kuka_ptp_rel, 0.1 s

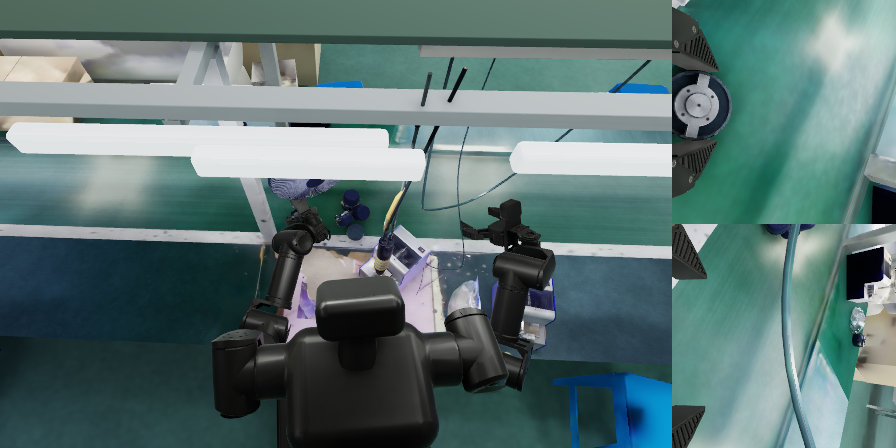R joints 2 -23 -35 -120 10 56 67, 488 -451 156, 77 29 -57, 37 -93 2, 108. L joints -30 1 -18 -81 51 43 67, 626 137 25, 60 29 -75, 43 -90 -1, 65. Camera -128 41 1204, 51 -3 -86, -8 -100 -1

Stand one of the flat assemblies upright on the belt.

L: PTP_REL {A1 -0.60, A2 0.02, A3 -0.62, A4 1.33, A5 1.01, A6 -1.96, A7 1.10}
L: GRIP(50.1)
